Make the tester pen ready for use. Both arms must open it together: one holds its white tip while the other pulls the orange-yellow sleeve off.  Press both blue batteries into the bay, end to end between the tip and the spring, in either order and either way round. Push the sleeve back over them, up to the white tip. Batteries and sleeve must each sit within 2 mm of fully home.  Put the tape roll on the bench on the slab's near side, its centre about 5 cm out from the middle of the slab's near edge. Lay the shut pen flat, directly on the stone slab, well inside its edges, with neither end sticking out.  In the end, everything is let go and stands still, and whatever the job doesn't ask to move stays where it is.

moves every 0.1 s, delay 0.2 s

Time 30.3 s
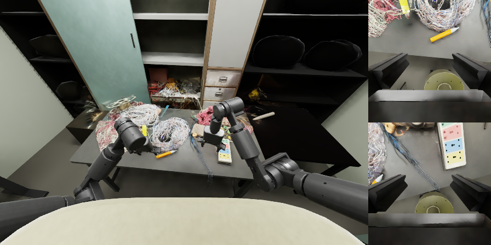C543 R538656365508598520593501463079e569604298 L448654354500596529600500500079e413619291 E500543

B520499500
B520499500
B520498500
B519498500
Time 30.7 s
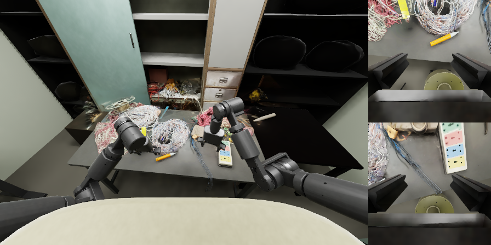C543 R538659364508598520592501462079e568607297 L448657354501596529600500499079e413621291 E500543

B519498500
B519498500
B519498500
B519498500
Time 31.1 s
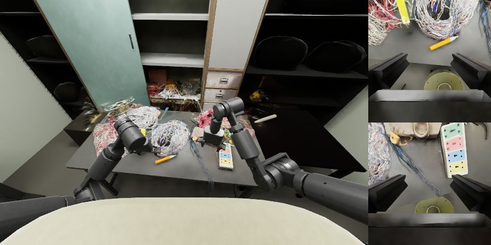C543 R542658359508598520593501462079e572606292 L452656347500596529600500500079e417620285 E500543

B519498500
B519499500
B520499500
B520499500
